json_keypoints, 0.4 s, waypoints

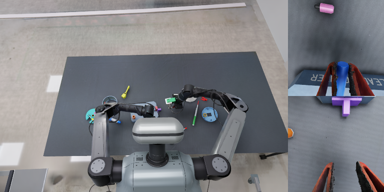R 412 -158 121, -2 26 -97, 99 10 1, 23. L 290 25 62, -10 0 -99, -17 98 1, 14. Camera 23 44 1189, 40 1 -92, -3 -100 -2
{"right": {"points": [413.4, -189.6, 236.6, 390.0, -160.5, 120.6, 433.2, -156.1, 121.1]}, "left": {"points": [302.6, 25.2, 181.0, 287.5, 41.4, 61.8, 293.4, 8.2, 61.3]}}

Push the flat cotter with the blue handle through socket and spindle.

{"right": {"points": [413.0, -189.5, 236.7, 390.0, -160.6, 120.4, 433.3, -155.8, 121.2]}, "left": {"points": [305.1, 24.4, 177.1, 292.5, 33.2, 57.6, 295.7, 13.5, 57.5]}}
